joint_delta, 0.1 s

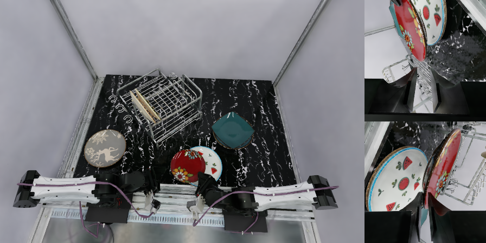R joints 94 38 14 -17 33 -64, 104 -99 111, 51 67 -55, 33 44 84, 7. L joints -82 38 19 -16 -12 82, 107 67 142, 32 -77 -54, -21 50 -84, 22. Camera -144 -25 994, 51 2 -86, 5 -100 1

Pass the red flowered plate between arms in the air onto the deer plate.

R500499500498499500493 L500500498502500500501
